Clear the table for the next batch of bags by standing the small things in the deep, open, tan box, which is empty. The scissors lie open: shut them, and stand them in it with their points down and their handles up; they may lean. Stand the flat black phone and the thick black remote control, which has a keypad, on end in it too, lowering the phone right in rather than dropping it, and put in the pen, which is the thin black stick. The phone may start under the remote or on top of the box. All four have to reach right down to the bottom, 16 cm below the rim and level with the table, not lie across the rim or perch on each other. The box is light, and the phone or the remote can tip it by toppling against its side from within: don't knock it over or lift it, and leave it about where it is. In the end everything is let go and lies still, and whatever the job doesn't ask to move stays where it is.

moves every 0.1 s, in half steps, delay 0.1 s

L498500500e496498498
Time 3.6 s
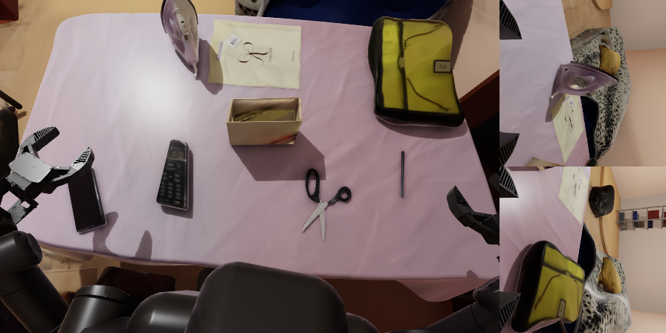C573 R621660295473528592596502528094e582685193 L404661322547527584587500451095e409680202

L488498501501502508500e486492497
L476496504501502518500e469482494
L464494507502504526500e457470493
L457492509500506532500e443460492
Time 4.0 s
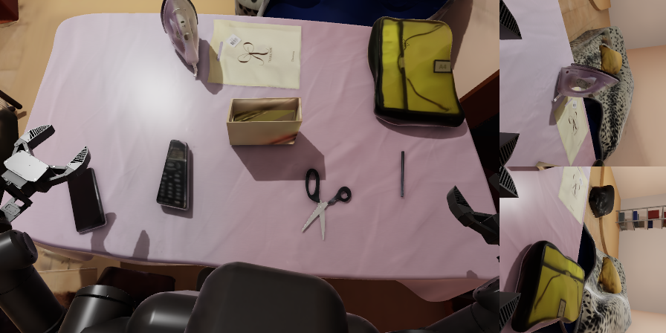C573 R621660295473528592596502528094e582685193 L401660322546530584586507450095e405678202

L455488511499508538500e433448495
L455484515499514544500e428436497
L459482519500518550500e424424502
L466482525500522554500e425414510
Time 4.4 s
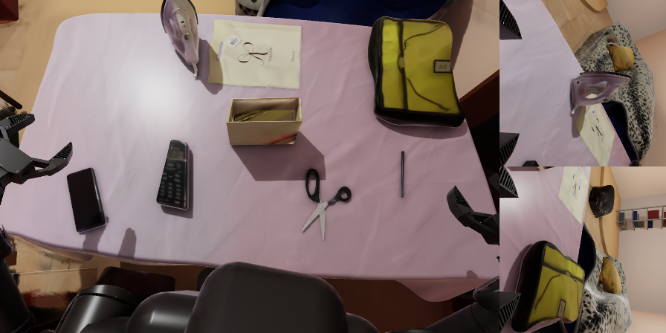C573 R621660295473528592596502528094e582685193 L393657325542542580576532443095e392666202

L480480530500530556500e425406522
L495484535496536558500e430398535
L509490539495540561500e437392549
L527496542495546561500e449390562
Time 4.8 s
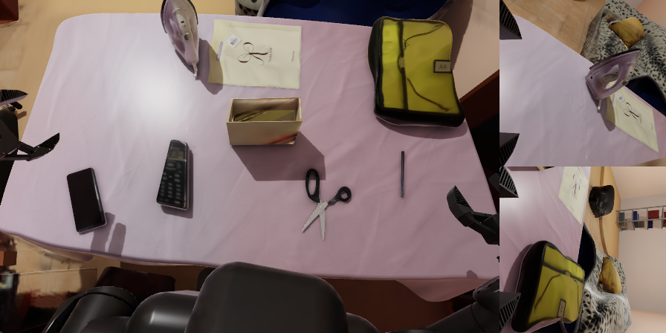C573 R621660295473528592596502528094e582685193 L391653332539559571542557430095e378647208

L543508543493552561500e462392577
L557520540490558559500e475398590
L571532535488562555500e490406601
L578546528486564551500e506418610
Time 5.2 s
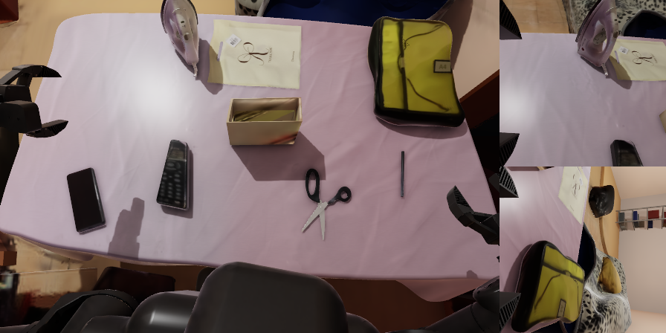C573 R621660295473528592596502528094e582685193 L401654340534577553485561422095e371626224

L586558518484566547500e521430615
L589570507483568545500e533446616
L590574499483568541500e545460615
L587578489481566536500e555474612
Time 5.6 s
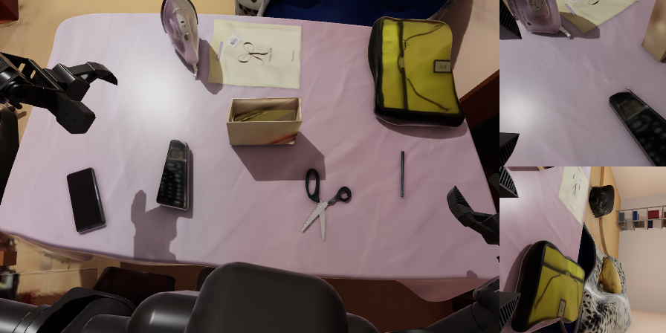C573 R621660295473528592596502528094e582685193 L419666343525592530432539438095e375612247

L585578482480562532500e562488604
L578576476482560527500e565498593
L572572471482558523500e566506583
L562566469483550519500e566512571
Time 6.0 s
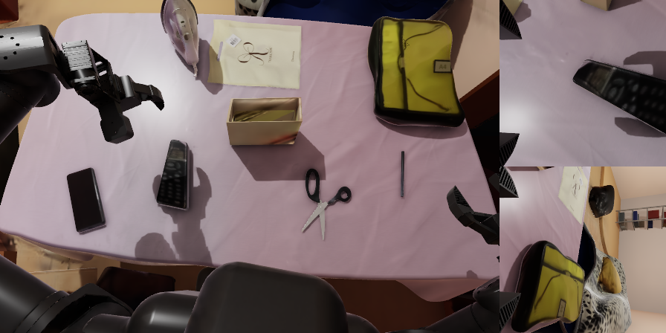C573 R621660295473528592596502528094e582685193 L436681338513599508405514473095e387610267

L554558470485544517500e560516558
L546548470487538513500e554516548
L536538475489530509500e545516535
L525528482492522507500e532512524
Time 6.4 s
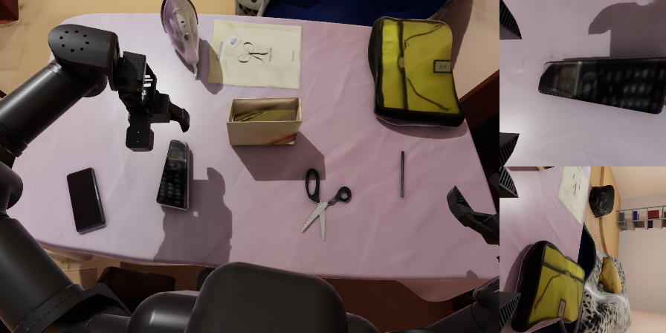C573 R621660295473528592596502528094e582685193 L447692332502600496400502502095e399612279

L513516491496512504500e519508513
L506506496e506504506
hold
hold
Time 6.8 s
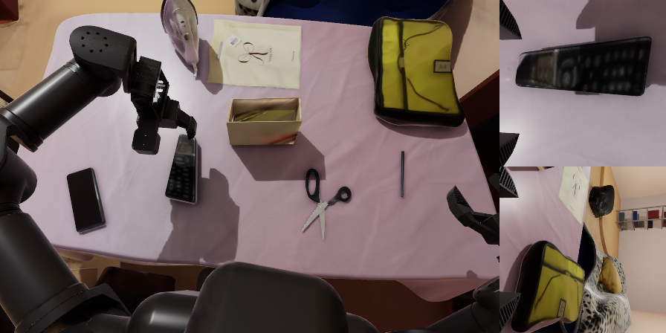C573 R621660295473528592596502528094e582685193 L449695330500600493400500510095e402614282

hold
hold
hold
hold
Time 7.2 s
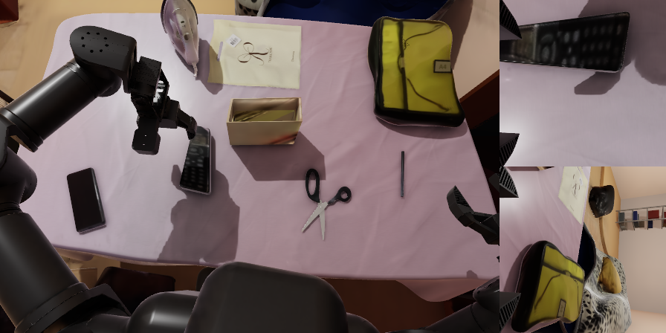C573 R621660295473528592596502528094e582685193 L449695330499600493401500510095e402614282

hold
L519504511500502500495
L538510521500502500495
L554514530500502500488
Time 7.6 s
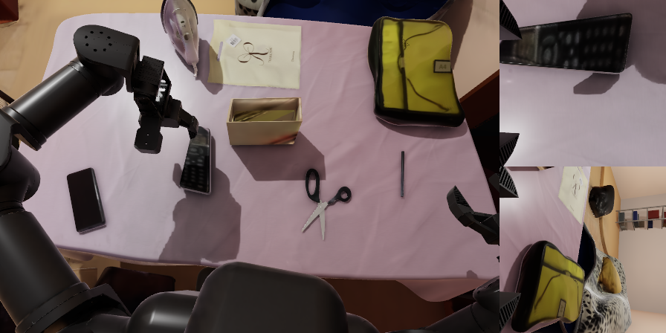C573 R621660295473528592596502528094e582685193 L451696331499600493401500511093e405614283

L559516536500502500490
L542510525500502500493
L534518522500500500492
L536528525500500498494
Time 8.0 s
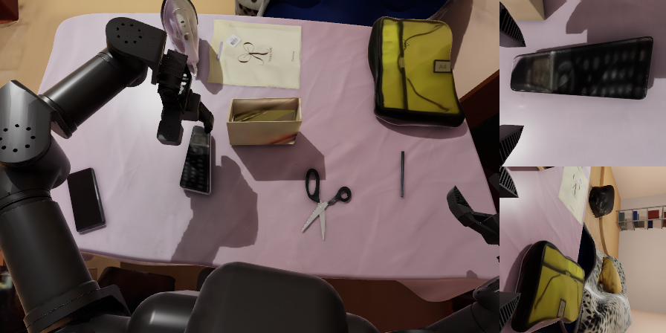C573 R621660295473528592596502528094e582685193 L461698337499600493401499512082e416616289

L531546516500502498495
L515556507
L504554500
L504546500
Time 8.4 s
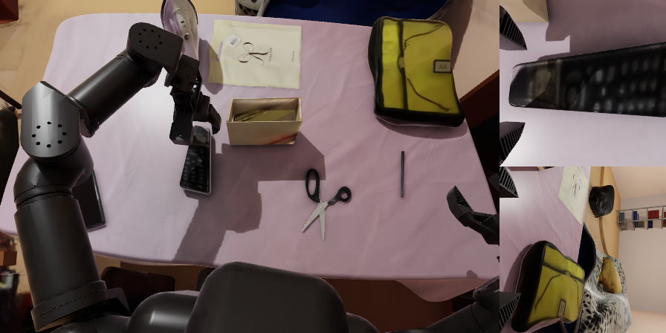C573 R621660295473528592596502528094e582685193 L465708340499600494401500513078e423621291

L502530500
L502520498
L502508500500500500460
L502502500500500500460
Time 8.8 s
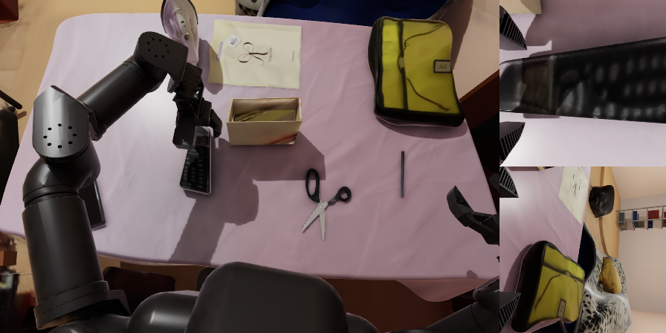C573 R621660295473528592596502528094e582685193 L466713339499600493401500513075e424624292

L502500502500500500460
L500500502500498500460
L502500500500500500460
L502500500500500500460
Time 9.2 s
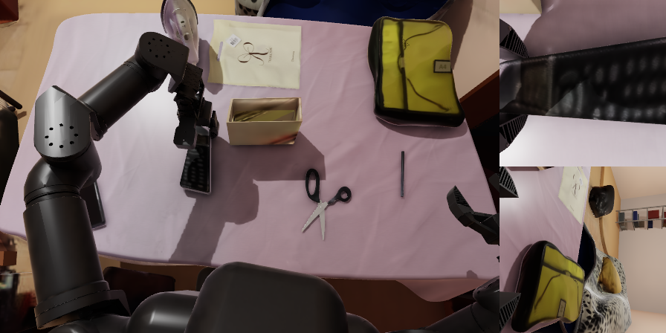C573 R621660295473528592596502528094e582685193 L466713340499600493401500513056e424624292

L500486500506500498490
L500472500514500497490
L498444502526500496490
L504426500536502493490
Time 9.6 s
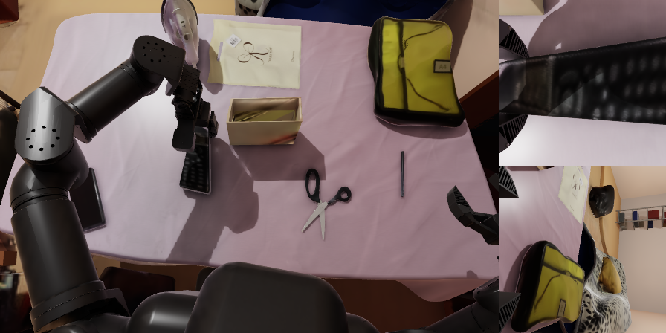C573 R621660295473528592596502528094e582685193 L465710340500600500401500512056e417622289

L506418494541502491490
L507420489541502491490
L505422486540502493490
L503422484540502493490
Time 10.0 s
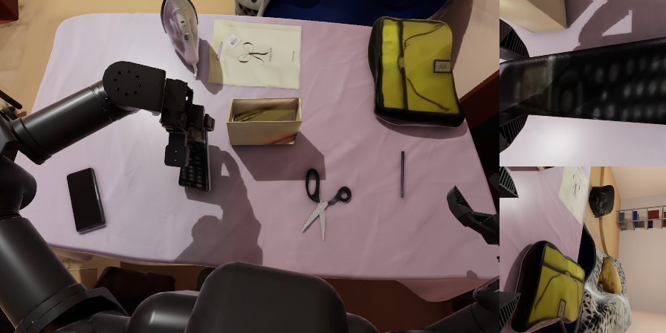C573 R621660295473528592596502528094e582685193 L465695340504596529401501512056e398617279

L503452488524502494490
L504484494506502498490
hold
L500498504
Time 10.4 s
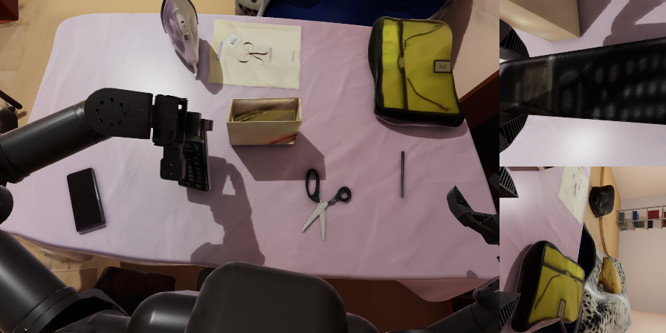C573 R621660295473528592596502528094e582685193 L465688338507591541401502513056e391616272

L502496502
hold
hold
hold
hold
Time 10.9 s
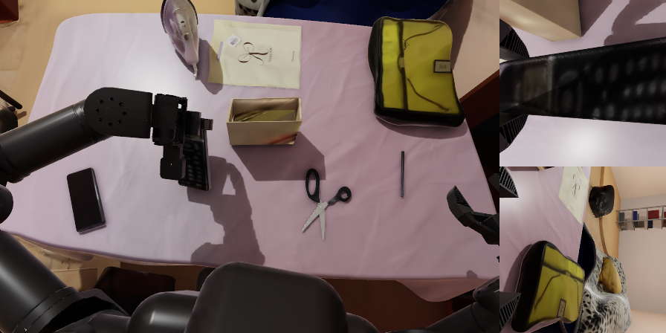C573 R621660295473528592596502528094e582685193 L466687338507591541401502513056e391616272

L496480502506498500490
L492462505514498497490
L490428507526496496490
L494406506532494496490
L508394505536496493490
